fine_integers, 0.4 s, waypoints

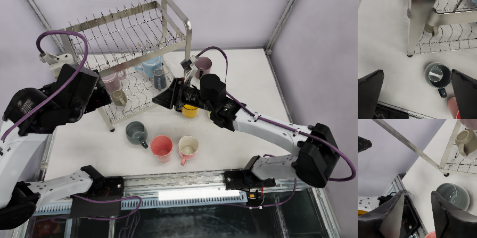R 238 41 285, 45 89 -10, 60 -38 -70, 37. L 210 253 336, 78 21 -59, 31 -95 7, 89. Camera -155 -4 857, 47 -3 -88, -6 -100 0
23762,4059,28454,-17394,-2807,-9306,3696,20971,25268,33593,-26922,-4730,-13749,8897

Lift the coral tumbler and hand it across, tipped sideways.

16096,5235,19289,-22356,-8578,-8317,3814,19409,28053,36876,-28025,847,-15255,8966
